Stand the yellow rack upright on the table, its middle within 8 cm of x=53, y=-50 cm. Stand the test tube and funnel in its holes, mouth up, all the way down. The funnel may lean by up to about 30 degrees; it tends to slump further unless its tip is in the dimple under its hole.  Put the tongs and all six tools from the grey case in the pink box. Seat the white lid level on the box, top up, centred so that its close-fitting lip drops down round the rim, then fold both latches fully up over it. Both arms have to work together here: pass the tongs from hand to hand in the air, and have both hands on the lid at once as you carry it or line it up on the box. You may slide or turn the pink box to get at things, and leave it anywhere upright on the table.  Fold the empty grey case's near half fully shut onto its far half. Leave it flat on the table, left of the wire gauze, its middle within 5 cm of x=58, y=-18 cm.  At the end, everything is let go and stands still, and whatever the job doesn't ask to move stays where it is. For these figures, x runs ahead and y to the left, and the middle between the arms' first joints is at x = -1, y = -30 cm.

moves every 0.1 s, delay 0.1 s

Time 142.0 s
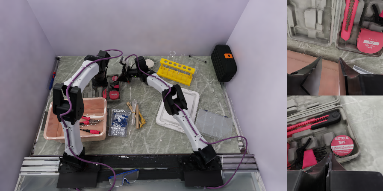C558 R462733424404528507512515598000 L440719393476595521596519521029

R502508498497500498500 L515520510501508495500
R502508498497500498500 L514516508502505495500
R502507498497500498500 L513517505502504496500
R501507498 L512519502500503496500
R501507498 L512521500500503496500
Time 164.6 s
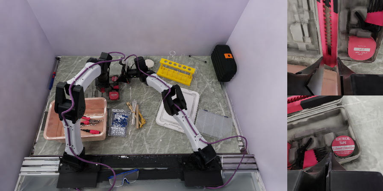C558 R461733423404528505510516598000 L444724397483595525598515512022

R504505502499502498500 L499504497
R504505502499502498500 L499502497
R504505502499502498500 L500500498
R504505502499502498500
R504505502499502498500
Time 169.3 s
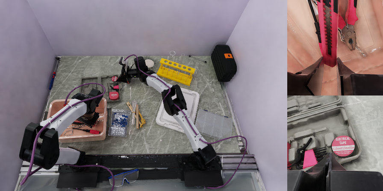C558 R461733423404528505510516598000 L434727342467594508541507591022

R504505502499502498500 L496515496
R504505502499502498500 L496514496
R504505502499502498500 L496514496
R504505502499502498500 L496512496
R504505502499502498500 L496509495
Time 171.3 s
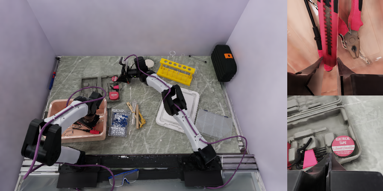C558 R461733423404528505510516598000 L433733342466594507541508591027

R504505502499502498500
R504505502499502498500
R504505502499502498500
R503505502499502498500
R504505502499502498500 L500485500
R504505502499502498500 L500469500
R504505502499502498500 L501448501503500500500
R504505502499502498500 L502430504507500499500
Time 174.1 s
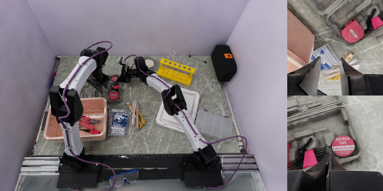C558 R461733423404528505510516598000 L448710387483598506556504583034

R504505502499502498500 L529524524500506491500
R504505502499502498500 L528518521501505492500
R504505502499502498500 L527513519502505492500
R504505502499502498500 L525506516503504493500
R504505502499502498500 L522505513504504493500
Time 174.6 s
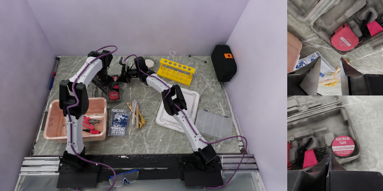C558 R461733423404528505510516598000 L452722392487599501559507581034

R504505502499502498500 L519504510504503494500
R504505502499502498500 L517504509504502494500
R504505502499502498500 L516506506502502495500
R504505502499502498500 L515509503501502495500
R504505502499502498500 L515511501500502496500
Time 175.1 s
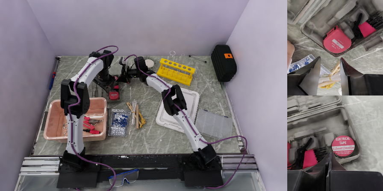C558 R461733423404528505510516598000 L454723395489599504560503580034

R504505502499502498500 L515513500500502496500
R504505502499502498500 L514510500500502496500
R504505502499502498500 L514506501500502496500
R504505502499502498500 L514503501500502496500
R504505502499502498500 L514502501500502496500
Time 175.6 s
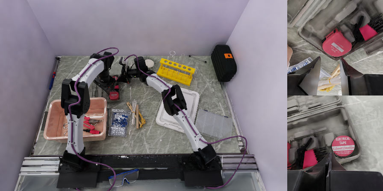C558 R461733423404528505510516598000 L454726395489599503560504580034

R504505502499502498500 L514501501501502496500
R504505502499502498500 L514500501501502496500
R504505502499502498500 L513500501501502496500
R504505502499502498500 L509500500500501497500
R504505502499502498500 L504500500
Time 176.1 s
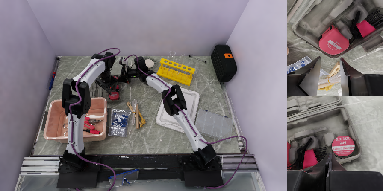C558 R461733423404528505510516598000 L457727395492600504561502579034

R504505502499502498500
R504505503499502498500
R504505502499502498500
R504505502499502498500
R504505502499502498500
R504505502499502498500
R504505502499502498500
R504505502499502498500
R504505502499502498500
R504505502499502498500
R504505503499502498500 L499500501500500500540
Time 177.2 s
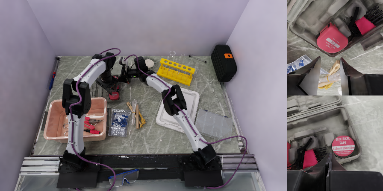C558 R461733423404528505510516598000 L458727395493600504561501579034

R504505502499502498500 L500500501500500500540
R504505502499502498500 L500500501500500500530
R504505502499502498500
R504505502499502498500 L500498501
R504505502499502498500 L500497501
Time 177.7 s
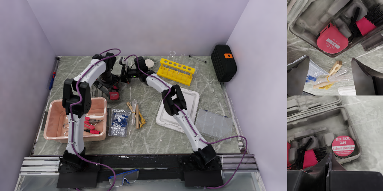C558 R461733423404528505510516598000 L458727395493600503561502579074

R504505502499502498500 L500497501
R504505502499502498500 L498506502
R504505502499502498500 L496513503501499500500
R504505502499502498500 L495515503
R504505502499502498500 L495520501
R504505502499502498500 L494522499
R504505502499502498500 L494520498
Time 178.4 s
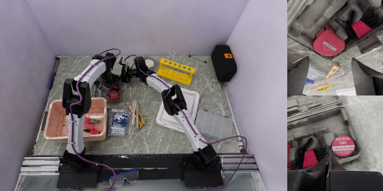C558 R461733423404528505510516598000 L458729396494600506561499579074

R504505502499502498500 L495519498
R504505502499502498500 L495517498
R504505502499502498500 L495517497
R504505503499502498500 L496518497
R504505502499502498500 L495519497
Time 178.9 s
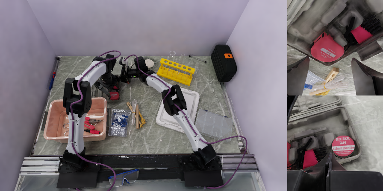C558 R461733423404528505509516598000 L458733397494600506561499579074

R504505502499502498500 L496519497
R504505502499502498500 L495516496
R504505502499502498500 L495513495
R504505502499502498500 L495511495
R504505502499502498500 L495511495
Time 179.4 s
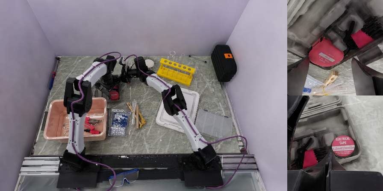C558 R461733423404528505509516598000 L458735398494600506561499579074

R504505502499502498500 L495510495
R504505502499502498500 L495511495
R504505502499502498500 L495510495
R504505503499502498500 L495510495
R504505502499502498500 L495510495497500502500
R504505502499502498500 L495510495497500502500
R504505503499502498500 L495510495497500502500
R504505502499502498500 L495510495497500502500
R504505502499502498500 L495510495497500502500
R504505502499502498500 L495505495497500502500
R504505502499502498500 L495500495498500502500
R504505502499502498500 L495497495497500502500
R504505502499502498500 L494494494497500502500
R503505502499502498500 L494494494498500502500
R504505502499502498500 L494494494
R504505502499502498500 L493494494
R504505502499502498500 L493494494
R504505502499502498500 L493497494
R504505502499502498500 L494500493
R504505502499502498500 L494503493
R504505502499502498500 L494505492497500502500
R504505502499502498500 L494508493497500502500
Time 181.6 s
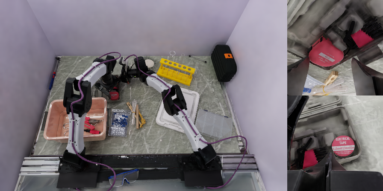C558 R461733423404528505509516598000 L458735398494600506561498579074

R504505502499502498500 L494511493497500502500
R504505502499502498500 L494510493497500502500
R504505502499502498500 L494510493497500502500
R504505502499502498500 L494510493497500502500
R504505502499502498500 L494510493497500502500
R504505502499502498500 L494510493497500502500
R504505502499502498500 L494510493497500502500
R504505503499502498500 L494510493497500502500
R504505502499502498500 L494510493497500502500
R504505502499502498500 L494510493497500502500
R504505503499502498500 L494510493497500502500
R504505502499502498500 L494510493497500502500
R504505502499502498500 L494511493497500502500
R504505502499502498500 L494510493497500502500
R504505502499502498500 L494507493497500502500
R504505502499502498500 L495504493497500502500
R504505503499502498500 L495500493497500502500
R504505502499502498500 L495497493497500502500
R504505503499502498500 L495494493497500502500
R504505502499502498500 L495491493497500502500
R504505502499502498500 L495491495497500502500
R504505502499502498500 L496491495498500502500
R504505502499502498500 L496491495
R504505502499502498500 L497491499
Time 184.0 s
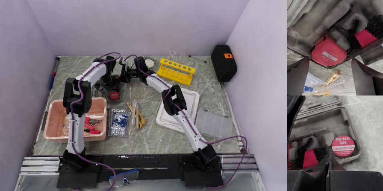C558 R461733423404528505509516598000 L458735396494600504561500579074

R504505503499502498500 L497491500
R504505503499502498500 L497491500
R504505502499502498500 L498491502
R504505502499502498500 L498492502
R504505502499502498500 L499494503
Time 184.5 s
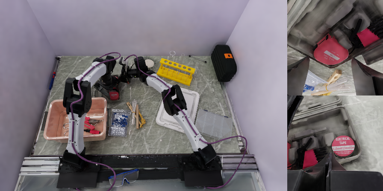C558 R461733423404528505509516598000 L457734396493600504561501579074

R504505502499502498500 L499496501
R504505502499502498500 L500496501
R504505502499502498500 L500497501
R504505502499502498500 L500497502
R504505502499502498500 L500497501
R504505502499502498500 L501497501
R504505502499502498500 L501497501
R504505502499502498500 L501497501
R504505502499502498500 L501497500
R504505502499502498500 L501497500
R504505502499502498500 L501497500
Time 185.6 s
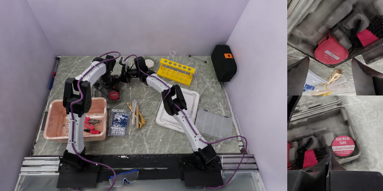C558 R461733423404528505509516598000 L457733396492600504561502579074

R504505502499502498500 L501498500
R504505502499502498500
R504505502499502498500
R504505502499502498500
R504505502499502498500 L500504500
R504505502499502498500 L500507500
R504505502499502498500 L500509500
R504505503499502498500 L499511499
R504505502499502498500 L499514499
R504505503499502498500 L499516498
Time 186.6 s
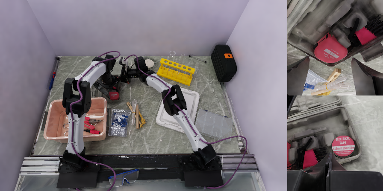C558 R461733423404528505509516598000 L457732396493600505561501579074

R504505502499502498500 L498519497
R504505502499502498500 L497520496
R504505502499502498500 L498518497
R504505503499502498500 L498515497
R504505502499502498500 L498514497
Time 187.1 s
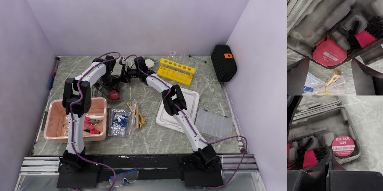C558 R461733423404528505509516598000 L457734397493600506561500579074

R504505502499502498500 L497514496
R504505502499502498500 L497514496
R504505502499502498500 L497514495497500500500
R504505502499502498500 L498513496
R504505502499502498500 L498510497
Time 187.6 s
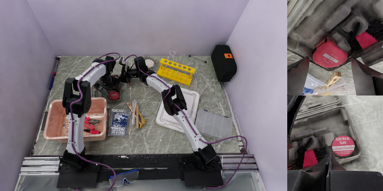C558 R461733423404528505509516598000 L456735396493600506561500579074

R504505502499502498500 L500508499
R504505502499502498500 L501507498
R504505502499502498500 L501506498
R504505502499502498500 L501506498
R504505503499502498500 L501504498
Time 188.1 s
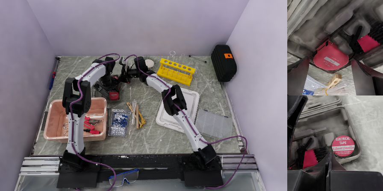C558 R461733423404528505509516598000 L456737396493600505561500579074

R504505503499502498500 L501502498
R504505503499502498500
R504505502499502498500
R504505502499502498500
R504505502499502498500
R504505503499502498500
R504505502499502498500 L500501499499500500460
R504505503499502498500 L500501499499500500460
R504505503499503498500 L500501499499500501460
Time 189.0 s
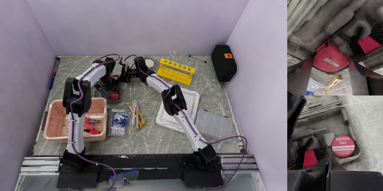C558 R461733423404527505509516598000 L456737396493600505561500579062

R504505503499503498500 L499501498499500501460
R504505503499503498500 L499501498499500501460
R503504503499503498500 L500501499499500501460
R504504503499503498500 L499495499
R504505503498503498500 L499490499
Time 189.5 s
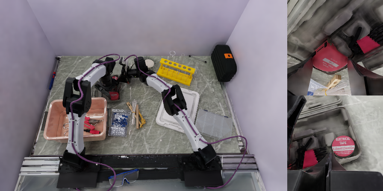C558 R461733423404527505509516598000 L456737397494600505561500579061

R504505503498503498500 L499485499
R504504503498503498500 L499480499
R504505503498503498500 L499471499
R504505503498503498500 L499462499
R504505503498503498500 L499452498
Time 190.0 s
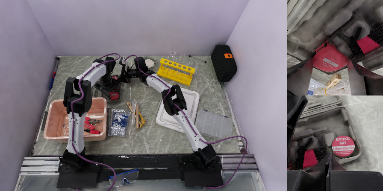C558 R461733423404527505509515598000 L456737397493600503561502579060

R504505503498503498500 L499444498
R504507502497503497500 L499450498
R505508501497503497500 L499457497503499499490
R505510501496503497500 L499467497503499499490
R504505503498502498500 L500472500505499499490
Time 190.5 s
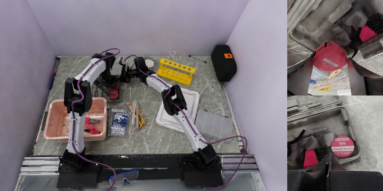C558 R461733423404527505509516598000 L456730396492600500561505579060

R503502504499502498500 L501472504507499498490
R504505503498502498500 L501473506507499498490
R504504503498502498500 L501474506507499498490
R504504503 L501478506506500499490
R504504503 L501485506505500499490
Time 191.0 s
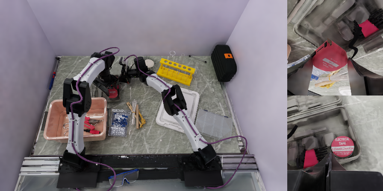C558 R461733423404528505510516598000 L456725395492600501561504579060

R504504503 L501494504
R504504503 L500502501
R504504503 L500505500
R504504503 L500505500
R504505503 L500505499
R504504503 L500505499
R504504503 L500505499
R504504503 L500504499
R504505503 L500504499
R504504503 L500504499
R504504503 L499504499
R503503504500502499500 L494491494501500501490
R503501504 L489478488502501503490
R502500505501502500500 L484465483504501504490
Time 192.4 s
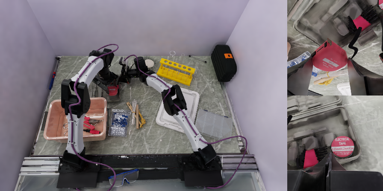C558 R461733423404528505510516598000 L456722396493600504561501579060

R502500505 L485464486505501503490
R502498506502502501500 L482458484507501504490
R501497507503502501500 L480459482506502505490
R501495508504502502500 L476460478505502506490
R501495508504502502500 L480469482503502505490
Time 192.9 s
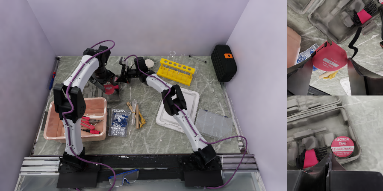C558 R461733423404528505509516598000 L452710391491599511561497579060

R500494509505502502500 L477471478503502505490
R500492510505502503500 L474474473502503506490
R499491511506502503500 L471473468502503506490
R499491511506502503500 L476476475502503505490
R499489511507502504500 L475480473502503505490
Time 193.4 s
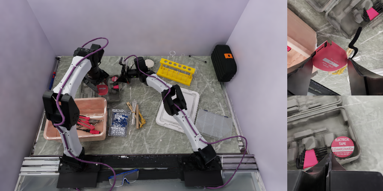C558 R461733423404527505509515598000 L446699383488598514562496579060

R498487512508502504500 L473487469500503506490
R498486513509502505500 L468492462499503506490
R498487513508503504500 L474491472500503505490
R498485513509503505500 L474492472500503505490
R498484514509503505500 L474496470500503505490
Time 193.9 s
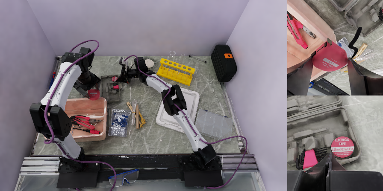C558 R461733423404527505509515598000 L437694373485598515562498578060

R498482514510503505500 L470502462498503506490
R498481514509502505500 L475500472499503505490
R498480514509502504500 L475496474500503505490
R498477514509502504500 L475498473500504505490
R498475514509502504500 L470503463498503505490
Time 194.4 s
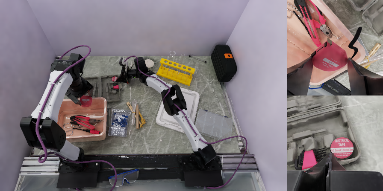C558 R461733423404526505509514599000 L430693362482597515563500578060

R498474514509503505500 L475501471499503505490
R498471514509503505500 L475500472499503505490
R498469514509502505500 L475502471498504505490
R499468513509502504500 L471507464496504505490
R499465514509502505500 L472516466497504506490
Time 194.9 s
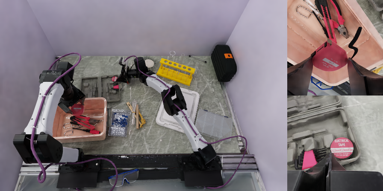C558 R461733423404526505509514599000 L421694349479597513563503578060

R498461514510502505500 L476526471498505505490
R498460514510502505500 L481530479498505505490
R498457514510502505500 L486537493500504504490
R498454514510502505500 L490539504502504504490
R499453514510502506500 L493538509503503503490
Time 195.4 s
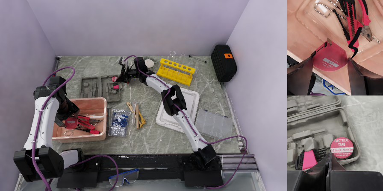C558 R461734423404527506510515598000 L414704337477597508564509577060

R499450514511501506500 L493540511504503503490
R498448513511501507500 L493538513505502503490
R498446513511501507500 L493538512505502503490
R498443513511501507500 L494533512505501503490
R498441513511501507500 L494527512505501503490
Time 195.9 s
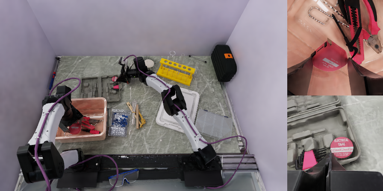C558 R461734423404528506511515598000 L414719336477597507565510575060

R498439513512501507500 L494523512505501503490
R498439513512501507500 L494519510503501503490
R498439513513500508500 L494516508503501503490
R497439514513500508500 L494514507502501502490
R497439514513500508500 L494514505
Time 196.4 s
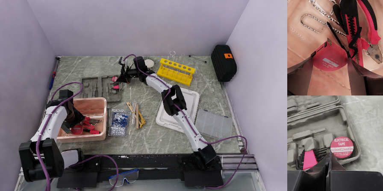C558 R461734423405530506512517598000 L414726338477597510565508576060

R496439513513500509500 L495513505
R496440513514500509500 L495514504
R495440513514499509500 L496514504
R494442512514499509500 L496511503
R493443511514499509500 L496508503
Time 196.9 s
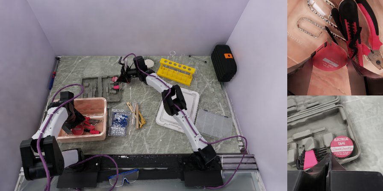C558 R461733423405531507513518598000 L414730338476597511565507576060

R494450509513499509500 L496505503
R495461508511499507500 L496504502
R496477506508499506500 L496505501
R498495503504499503500 L496505501
R500508500 L497504501
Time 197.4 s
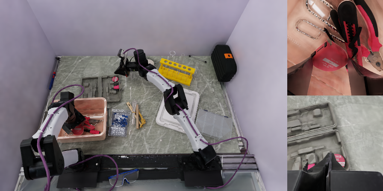C558 R459717426403522510512506599000 L414731339476596512565507576060

R501512498 L497502501
R501514497497499499500 L498500501
R501515497497499498500
R501515497497500498500
R501513498497500498500
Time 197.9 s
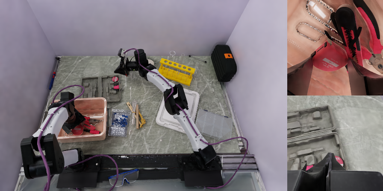C558 R459716426403521510511505599000 L413732339475596512566508575060

R501512498497500498500
R500506499
R500505499
R500505500
R500505500
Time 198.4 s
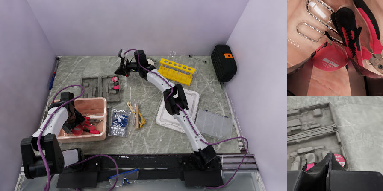C558 R460718426403522509511506599000 L413732339475596512566508575060

R499504500
R499503501
R499502501
hold
hold
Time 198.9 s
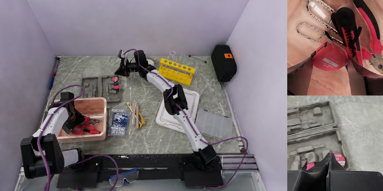C558 R460719426403523509511507599000 L413732339475596512566508575060

hold
hold
R510493492500508500500 L500500500500500500514
R520487483500516499500 L500500500500500500513
R529477477500522499500 L500485499500500500512
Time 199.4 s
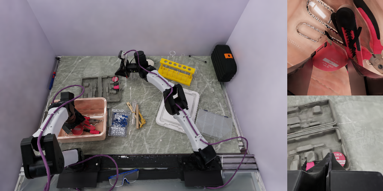C558 R462724424404526510513511599000 L413732339475596512566508575066

R528442486507526503500 L500470499
R511425502514520507500 L500471500
R503434504513515508500 L499471505
R504453500509515506500 L500468503
R514476489503517502500 L500459501
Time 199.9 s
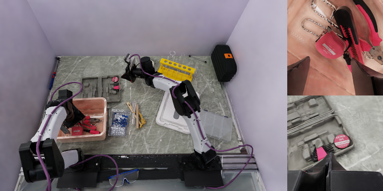C558 R471716418409528530533509594000 L413726339475596512566508575072

R520479483500519501500 L500448503
R514468490503516503500 L500456503
R513457493506517504500 L502458498
R515457493506518505500 L503458496498501500500
R520465487504520503500 L504450499
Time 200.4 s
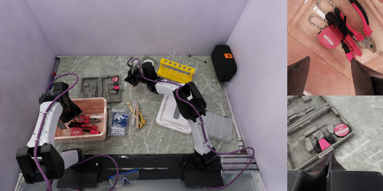C558 R476717413415532542547510588000 L412713340475596513566507575072

R515469489504516503500 L503459501
R517469489504518503500 L510470510499507500500
R520471488504520503500 L517480520498513499500
R524475485503521503500 L520481528500515499500
R525473483503522503500 L521483537503517499500
